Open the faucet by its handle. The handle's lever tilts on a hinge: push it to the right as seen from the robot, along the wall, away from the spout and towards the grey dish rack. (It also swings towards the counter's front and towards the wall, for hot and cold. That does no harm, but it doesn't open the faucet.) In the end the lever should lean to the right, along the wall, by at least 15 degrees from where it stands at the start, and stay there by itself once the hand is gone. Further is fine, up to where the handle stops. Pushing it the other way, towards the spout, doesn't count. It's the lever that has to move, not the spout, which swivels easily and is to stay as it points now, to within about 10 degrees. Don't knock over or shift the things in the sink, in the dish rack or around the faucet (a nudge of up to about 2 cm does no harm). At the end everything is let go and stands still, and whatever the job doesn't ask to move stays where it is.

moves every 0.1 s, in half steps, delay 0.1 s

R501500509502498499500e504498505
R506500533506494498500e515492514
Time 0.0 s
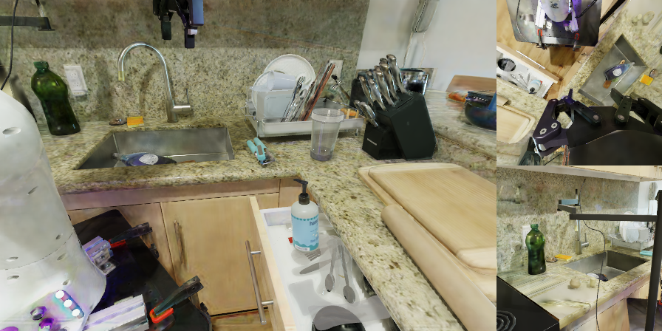C527 R458504409487599511429483568089e394444308

R516498573511486495500e531486532
R523500620517476493500e551478557
R525500667521468492500e573472583
R527504710526462491500e590470610
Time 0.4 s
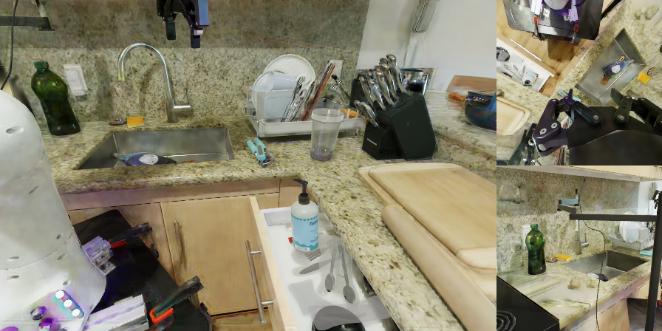C527 R460504419491598516424482563089e397443311

R524512747530456490500e601474636
R515522776533452488500e608484659
R510520705524464492500e582494626
R500528718527464493500e580506637
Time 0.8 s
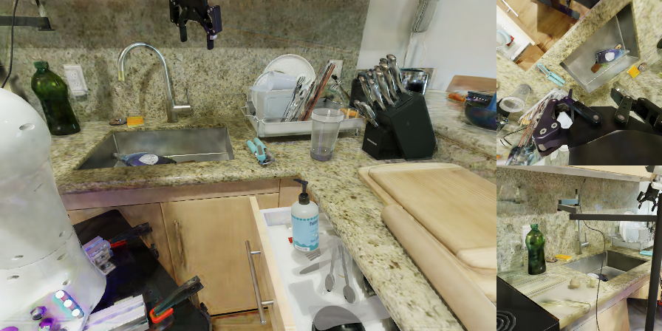C527 R462507452493595530412480543089e408440327

R487534741535460490500e578522651
R468546780541456485500e578540673
R472540713530466490500e561536639
R461558719530468490500e556554649
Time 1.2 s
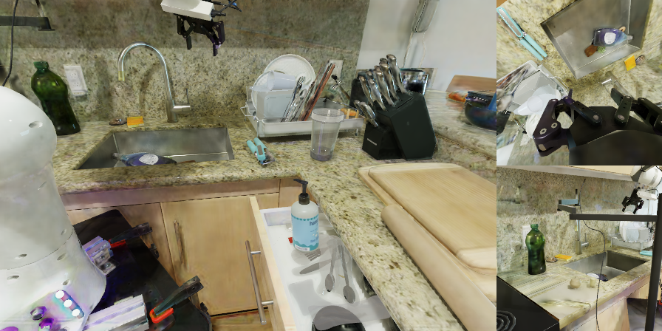C527 R459513485492590544405481523089e418442346

R454568726536468489500e548572658
R437584743541468485500e540592671
R420606741541470485500e529612676
R417618723540474483500e518626672
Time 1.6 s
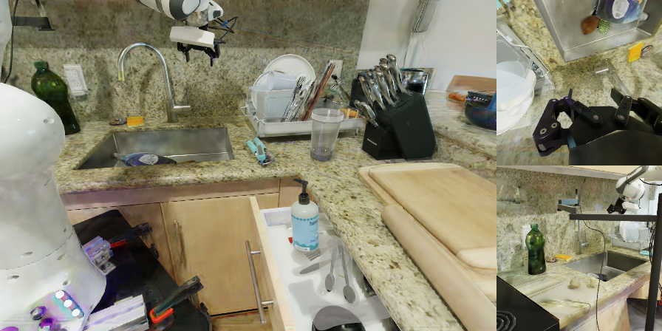C527 R450525515490581557401485505089e424450367

R423620694537478483500e508632655
R434612664534484485500e500632633
R444598634529488486500e493624609
R456580606525492487500e489610587
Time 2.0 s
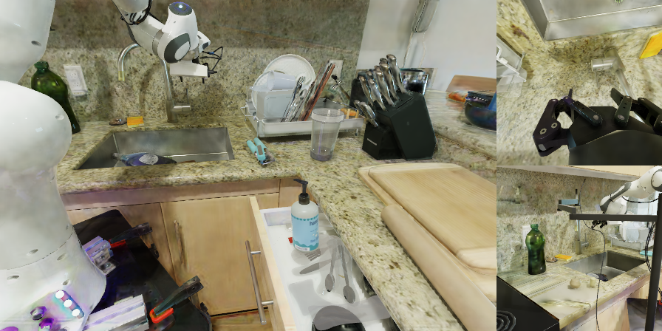C527 R436545541490572569401493492089e425467388

R468558582522494489500e490590564
R482532560517496493500e492564543
R495506541512498496500e496540525
R503490528508498497500
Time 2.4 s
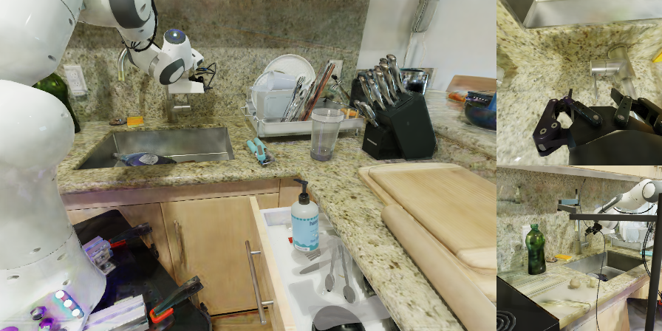C527 R430557550491567574401498489089e424479397

R505482521508498497500
R503482515506498498500
R502488513
R503490510
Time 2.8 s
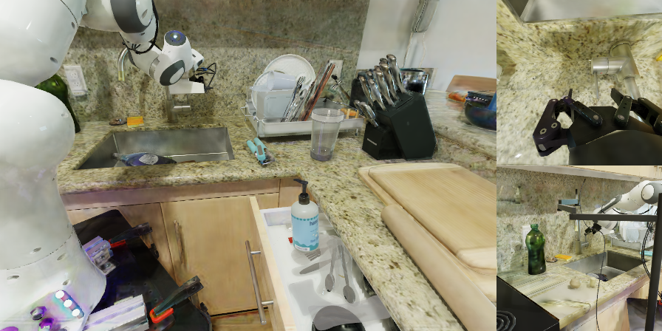C527 R430556552491566575401499489089e424480398

R501494509
R502496506
R501498504
hold
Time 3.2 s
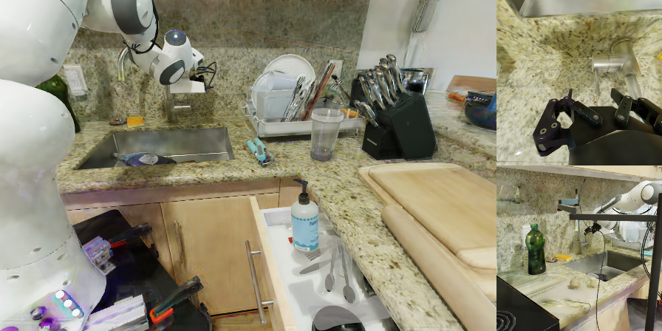C527 R430555553491564576401500488089e424481399

hold
hold
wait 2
R505502511
R510506525
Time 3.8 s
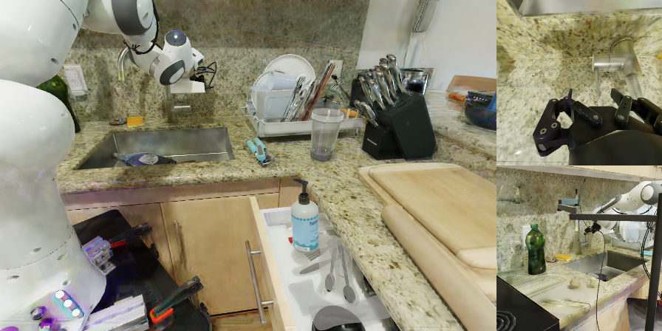C527 R431555554491564576401500488089e424482399

R515512538
R518520546
R523524545
R525524541
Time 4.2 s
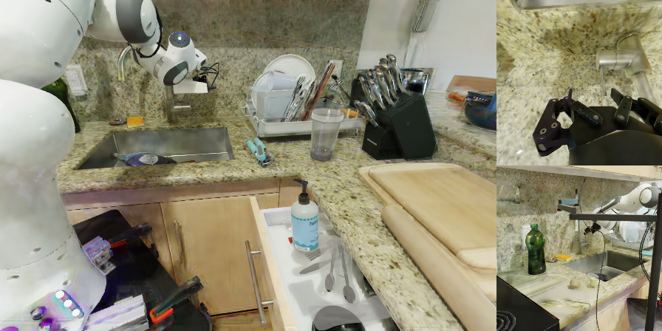C527 R433556558491563577401499489089e424486401

R525522534
R523520528
R517514520
R519514513
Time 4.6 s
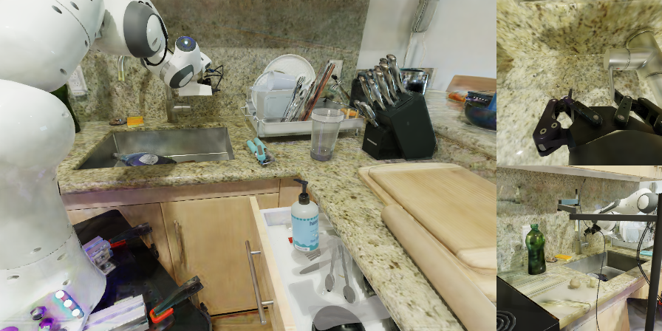C527 R436559562490563577401499489089e425492404

R521512509
R524512505
R525512504
R525514504495500496500
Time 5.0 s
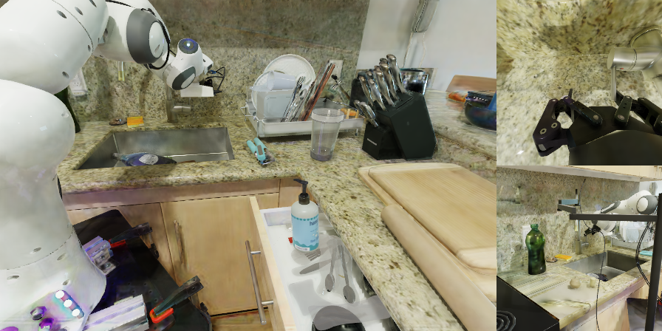C527 R438560563490563577401498489089e425495405

R524512502496500495500
R521512502496498495500
R518510501496498495500
R517508500
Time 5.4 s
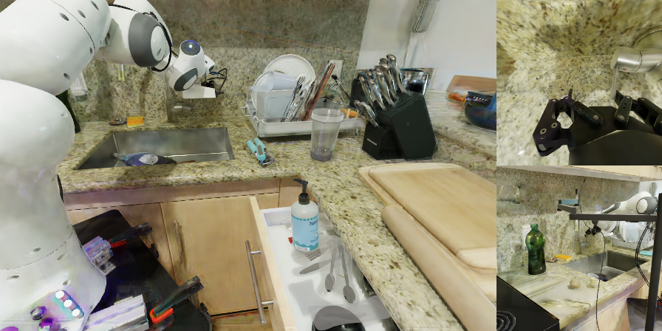C527 R440562563491563577401498489089e426497405

R514506499
R512504499
R512502499
R510502500
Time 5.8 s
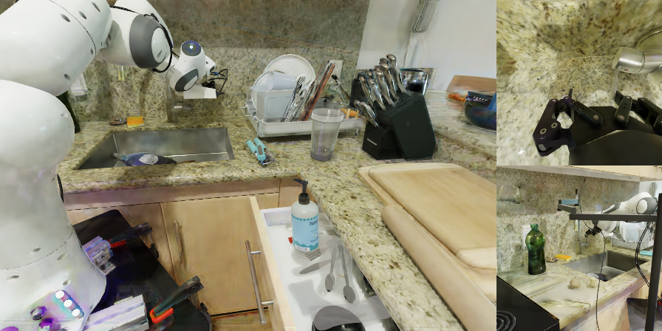C527 R441562564491563577401499489089e426497405

R509502499
R509502499
R507502500
R504502499
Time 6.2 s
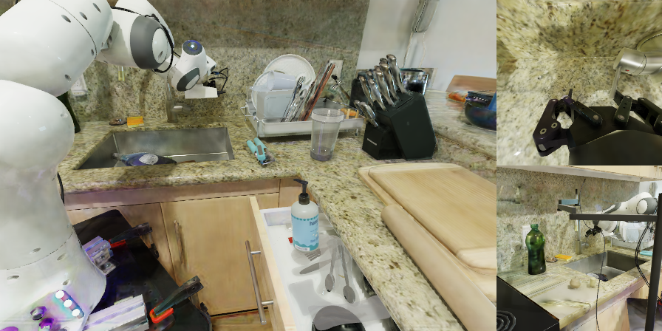C527 R441562564491564576401501487089e427498406

hold
hold
hold
hold
